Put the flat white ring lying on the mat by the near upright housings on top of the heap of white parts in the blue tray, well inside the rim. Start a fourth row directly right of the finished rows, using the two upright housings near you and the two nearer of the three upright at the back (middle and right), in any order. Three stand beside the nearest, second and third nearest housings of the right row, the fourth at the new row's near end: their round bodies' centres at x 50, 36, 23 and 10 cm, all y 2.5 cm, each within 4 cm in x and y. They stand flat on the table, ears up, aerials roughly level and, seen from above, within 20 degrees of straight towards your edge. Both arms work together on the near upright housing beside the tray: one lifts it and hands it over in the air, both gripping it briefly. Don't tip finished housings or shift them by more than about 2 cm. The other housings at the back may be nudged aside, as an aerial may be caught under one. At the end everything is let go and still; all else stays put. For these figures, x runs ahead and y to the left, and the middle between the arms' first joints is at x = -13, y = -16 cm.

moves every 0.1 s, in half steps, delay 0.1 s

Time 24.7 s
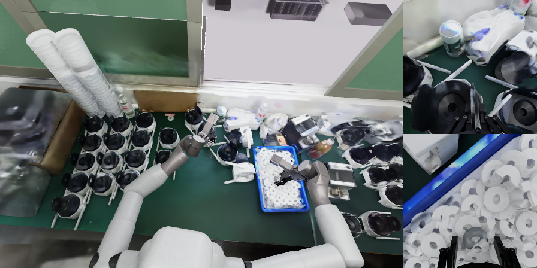C562 R611778327484598513563500578056e615689241 L520754385539570559583500445012e434724297

L500494502
L500496502
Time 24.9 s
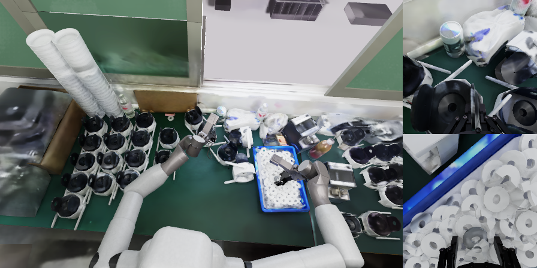C562 R611778327484598513563500578056e615689241 L520754385539570560583500445012e434723297

hold
hold
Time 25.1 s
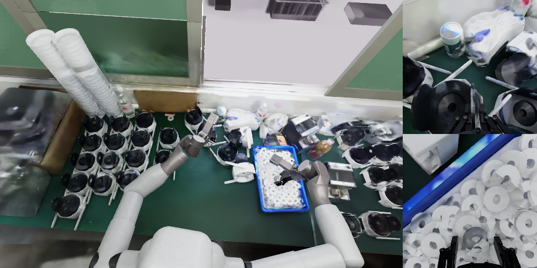C562 R611778327484598513563500578056e615689241 L520754385539570560583500445012e434723297

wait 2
R498474500 L474498498500506500490
R496446502 L448498497500512500490
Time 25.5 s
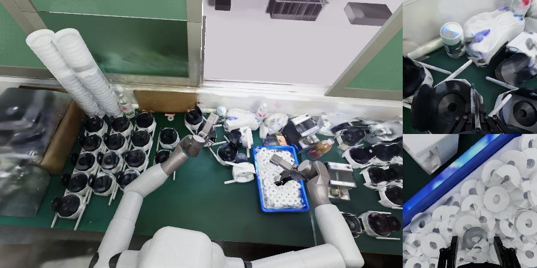C562 R612778327484598513563500578056e615689241 L520753385540570559583500444012e432723297

R452426526504504504500 L409502474500526502490
R411422544506508505500 L391504445500540502490e332468484
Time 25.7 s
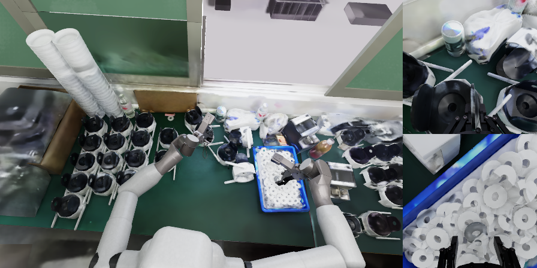C562 R609770328484598513565501576056e615688241 L512753382547570554577499436012e420722297

R380438553509508507500 L410508409500546502490e337462472
R370454557508510505500 L440508385502546504490
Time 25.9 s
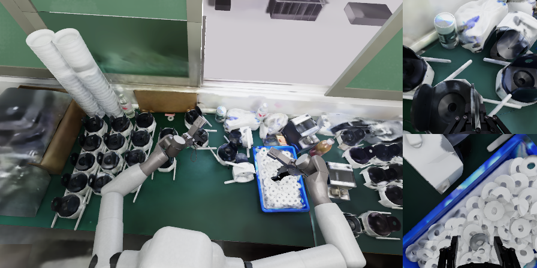C562 R598764333482597517569500573056e614687243 L502754375555570546565499424012e405719294

R366466554505508506500 L474510364502550502490
R364468552505508506500 L480510363502550502490
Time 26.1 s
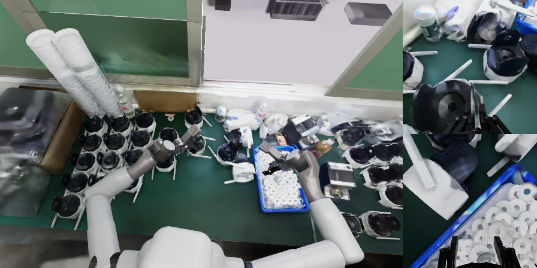C562 R585760339481596520572500569056e613686248 L500754360562569536550499413012e393716290

R368470550504508504500e474512567 L481524375500544502490
R366470548502508502500e466518573 L482536387500536502490
